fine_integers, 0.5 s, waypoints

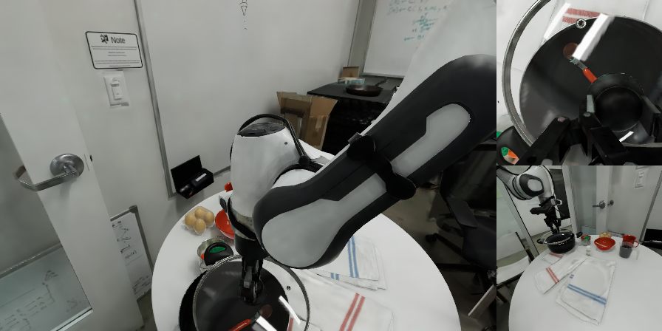R 635 253 181, 0 2 -100, -42 91 2, 47. Camera 449 519 631, 53 -71 -46, -80 -60 1
63526,25305,18099,-6804,30643,284,4659

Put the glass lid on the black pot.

66250,26585,19140,-6553,30865,-19,765
